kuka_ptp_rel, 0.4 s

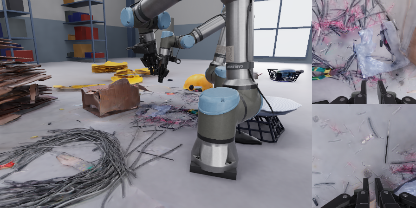R joints -64 -78 -132 -52 88 151, 411 -341 150, 12 1 -99, -81 58 -9, 13. L joints -120 -96 -101 -70 74 -104, 363 -64 238, -7 -25 -96, 96 -27 0, 20. Camera -20 1028 377, 31 -91 -26, -95 -32 0

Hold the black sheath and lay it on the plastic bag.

R: PTP_REL {A1 2.40, A2 -7.18, A3 -5.53, A4 6.97, A5 1.66, A6 5.25}
R: GRIP(13.1)
L: GRIP(20.1)
